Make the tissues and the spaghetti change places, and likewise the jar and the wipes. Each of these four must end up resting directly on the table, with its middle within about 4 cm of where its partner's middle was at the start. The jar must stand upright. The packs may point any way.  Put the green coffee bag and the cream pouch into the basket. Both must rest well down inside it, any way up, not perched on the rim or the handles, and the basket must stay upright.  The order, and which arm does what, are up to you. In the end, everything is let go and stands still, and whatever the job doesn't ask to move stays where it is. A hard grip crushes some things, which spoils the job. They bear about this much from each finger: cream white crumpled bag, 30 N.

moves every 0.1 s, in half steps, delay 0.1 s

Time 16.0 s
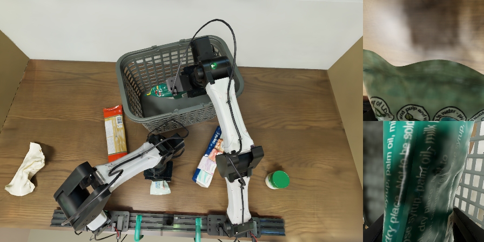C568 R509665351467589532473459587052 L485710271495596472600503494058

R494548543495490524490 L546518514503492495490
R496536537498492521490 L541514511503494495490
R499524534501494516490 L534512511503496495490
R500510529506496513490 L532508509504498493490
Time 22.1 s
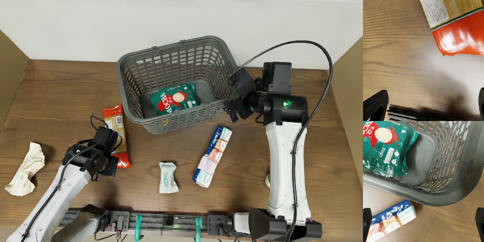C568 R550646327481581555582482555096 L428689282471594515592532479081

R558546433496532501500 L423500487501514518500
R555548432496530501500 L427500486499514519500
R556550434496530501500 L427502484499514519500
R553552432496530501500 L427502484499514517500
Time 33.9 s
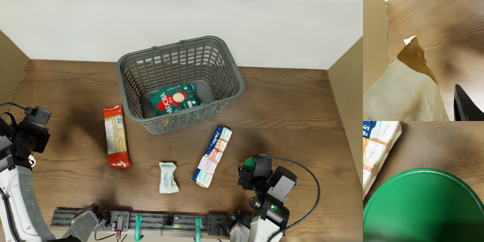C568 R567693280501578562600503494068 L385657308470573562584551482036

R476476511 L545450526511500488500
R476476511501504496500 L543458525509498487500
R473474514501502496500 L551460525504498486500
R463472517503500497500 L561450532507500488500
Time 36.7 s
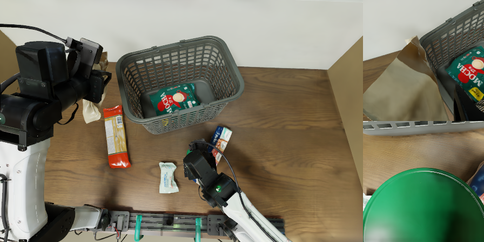C568 R514690289483580558597503524068 L452610330514561578594517470036

R465486523512500497500 L554472505507514494500
R464488521512500497500 L555476511509516495500
R459488523512498499500 L565476516512518497500
R446492522512498499500 L580470523514520498500
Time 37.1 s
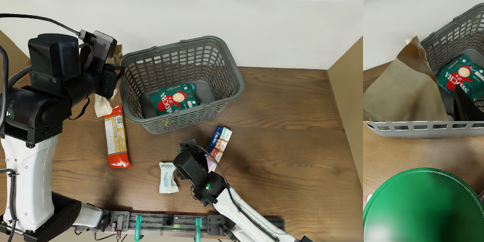C568 R508691290481579558596503527068 L461606331521558579592516464036

R462490519512500497500 L559482518510516499500
R462492519512500497500 L557486523511516503500
R457490523514498498500 L560484526516516506500
R445492525514496498500 L574482532521520506500
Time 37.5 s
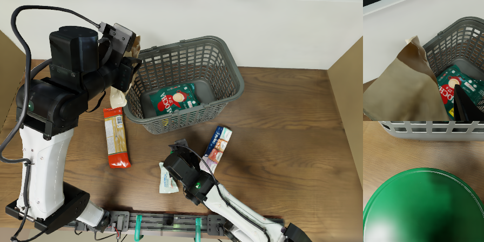C568 R501693290479579558595502531068 L472603336529552580589517457036

R460492520512498497500 L555492524515514508500
R461494522512500497500 L550502527514512511500
R455492526512498499500 L556500534515512510500
R445496526512496499500 L566502539518516511500
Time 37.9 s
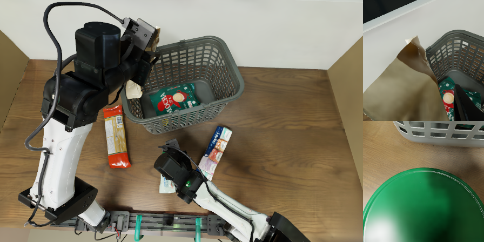C568 R492695292477578559593501536068 L485602341537545582584522450036

R461494522510498497500 L549510532512512511500
R459494524510498497500 L545520533510510514500
R452494529510496497500 L546522536512510511500
R443496533512494497500 L556526542512510511500
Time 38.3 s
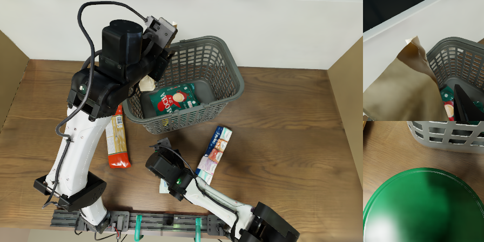C568 R485697293475577558592501538068 L495605347541541581580528446036

R458496527510496497500 L541530532506508513500
R458496527510494497500 L530552533499504511500
R453496531510492497500 L520556532496500507500
R442500536510490497500 L517570530492498507500
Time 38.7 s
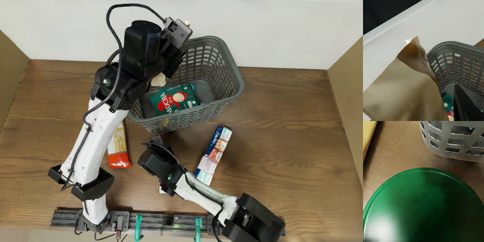C568 R478698297473577558591501540068 L502611353542542581577530444035

R456498528507492496500 L511564524490498509500
R457504525505490496500 L504580522483496507500
R452506527506490498500 L495594520476492505500
R444512531504488499500 L490606522472490504500
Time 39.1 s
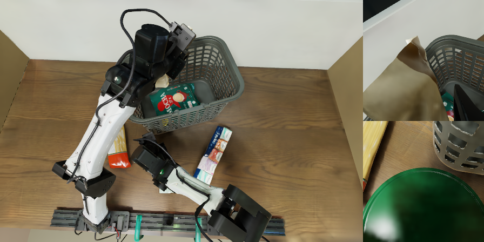C568 R471700300472577558590501543068 L504621355540548578577528443035

R457510525503490497500 L489580518478490502500
R469516522506492498500 L482584516477488500500
R475522520506494498500 L473594514473486502500
R479534521505494496500 L463604515469482501500
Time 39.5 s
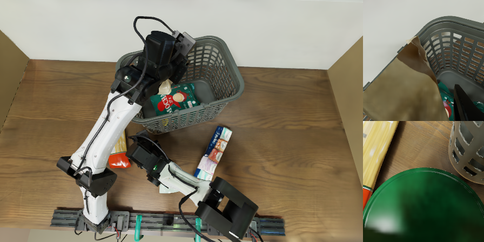C568 R467703302470577557589501546068 L504631356538556574579523443035

R484528517503494497500 L465572515477484500500
R489524514505496496500 L462580511475482501500
R493522512506498498500 L461594509471482502500
R497532511 L455612509468480503500
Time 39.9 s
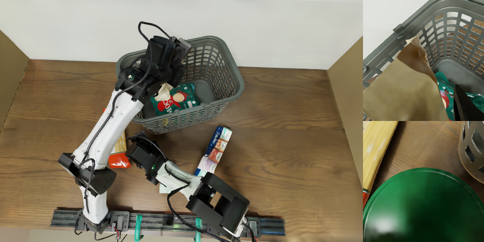C568 R464708303468577556588501548068 L501641357533563570583516446035

R502530508503498495500 L459588510476482503500
R509526504502498493500 L460590507476482505500
R511520503502498493500 L462590505476482505500
R511518503502500493500 L460592505474482505500
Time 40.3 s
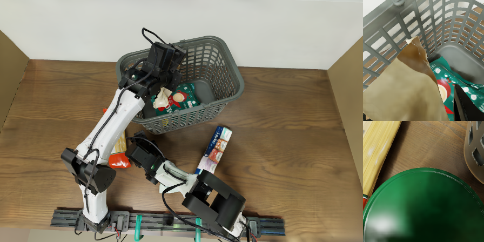C568 R463710304467575557588502548068 L498652358528571565587510451035

R513520502502500491500 L458590506476482505500
R513520502502500491500 L464568504483488505500
R513516502502500493500 L471558502487492506500
R511510503 L476550503490494507500
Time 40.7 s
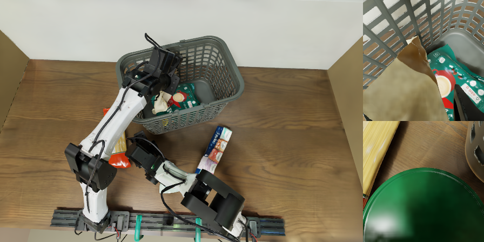C568 R463711304467576556587501549068 L495661358524577559589507456035

R507504504 L478554502490494507500
R505502503 L478552504492494507500
R505502503 L478550504492496507500
R505502503 L480548504492496507500
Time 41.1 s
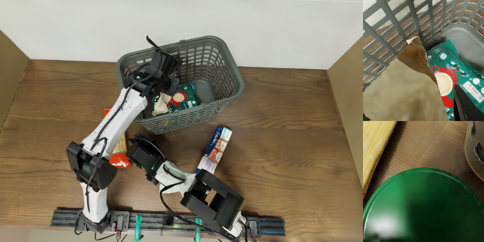C568 R464712304468576557587500549068 L494665358522579558590507457035

R502502501 L480546504492496507500
L478548504492496507500
L478544504493496506500
L480538504493496504500
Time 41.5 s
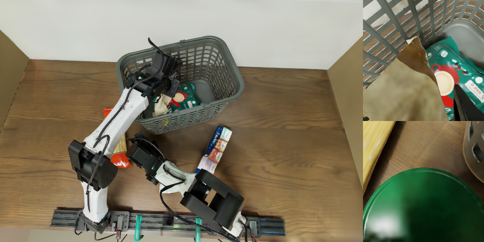C568 R464712304468576557587499549068 L494668358521580557590507457035

L478532502493496504500
L478528502495496504500
L478528502495496506500
L478528502495496506500
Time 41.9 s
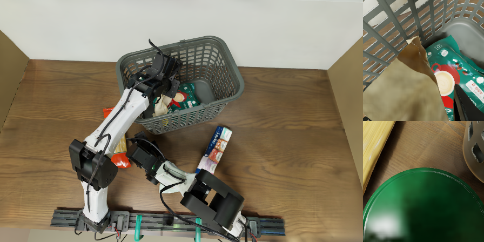C568 R464712304468576557587499549068 L494670358521580556590507457035

L482518503497498503500
L488512501
L496508501
hold
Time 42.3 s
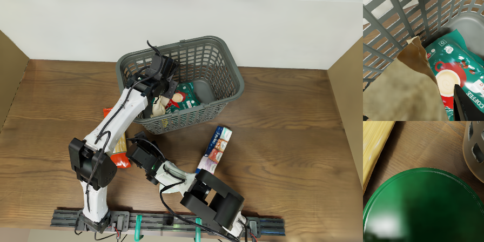C568 R464712304468576557587499549068 L492672358519581555591507458035

hold
hold
R502502499499500498533 L502498499500500500527
R502502499499500498532 L502498499500500500527
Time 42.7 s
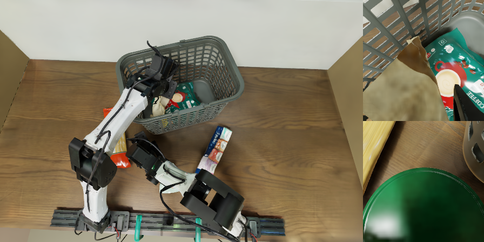C568 R464712304469576557587499549076 L492672358519581555591507458041

R499500498500498500517 L502498499500500500514
R498496499
R498496499
R498496499
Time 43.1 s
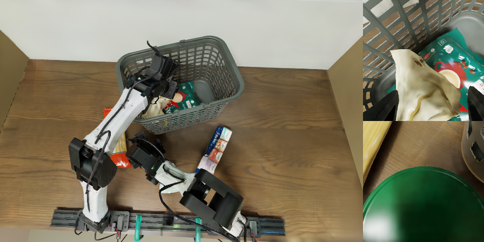C568 R464712305470576558587498548100 L492672358519581555591507458061

R502484487 L500468494504500499500
R508472477 L499440490506500498500
R510466478 L499428490510500497500
R510436470502500506500 L486396481511508495500
